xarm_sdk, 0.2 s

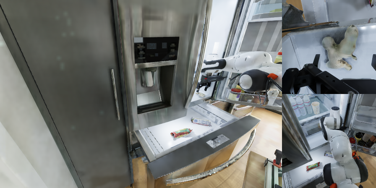R 589 -548 302, 8 -2 -100, 45 89 2, 89. Camera 278 554 768, 65 -62 -43, -70 -72 -2
arm.set_servo_cartesian([589.2, -548.0, 302.2, 179.0, 4.9, 153.4])
arm.set_gripper_position(850)

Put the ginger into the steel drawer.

arm.set_servo_cartesian([585.8, -553.9, 297.5, 182.3, 5.7, 147.0])
